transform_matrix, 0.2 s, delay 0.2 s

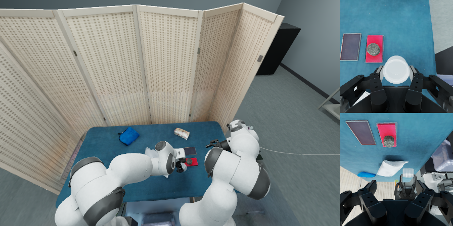R 408 -370 233, -5 81 -58, -100 -6 -1, 80. L 339 -174 160, 2 -43 -90, -100 -7 1, 50. Camera -83 -70 1144, 70 -2 -71, -2 -100 1
right matrix: 0.044 -0.998 -0.046 0.408 -0.576 -0.063 0.815 -0.370 -0.816 -0.009 -0.578 0.233; gripper: 0.080
left matrix: 0.069 -0.997 0.020 0.339 -0.898 -0.071 -0.435 -0.174 0.435 0.012 -0.900 0.160; gripper: 0.050

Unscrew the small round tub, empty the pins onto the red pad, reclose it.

right matrix: 0.044 -0.997 -0.058 0.409 -0.572 -0.072 0.817 -0.370 -0.819 -0.003 -0.574 0.231
left matrix: 0.069 -0.997 0.022 0.329 -0.963 -0.072 -0.261 -0.177 0.262 -0.003 -0.965 0.143; gripper: 0.011
